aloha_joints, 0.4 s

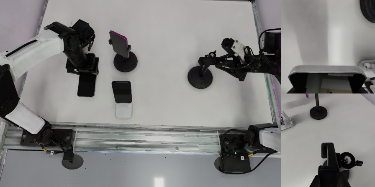R joints 8 62 49 -40 -40 -41, 251 -252 217, 35 70 -62, 89 -45 0, 25. L joints -28 94 70 -64 6 -27, 254 247 117, -1 -10 -100, -4 -99 10, 71. Camera -143 17 886, 37 2 -93, 3 -100 -1
[-0.495, 1.639, 1.216, -1.110, 0.099, -0.470, 0.75, 0.148, 1.075, 0.856, -0.705, -0.696, -0.713, 0.26]

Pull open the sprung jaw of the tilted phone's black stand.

[-0.462, 1.768, 1.104, -1.053, 0.102, -0.466, 0.63, 0.148, 1.075, 0.856, -0.705, -0.696, -0.713, 0.15]
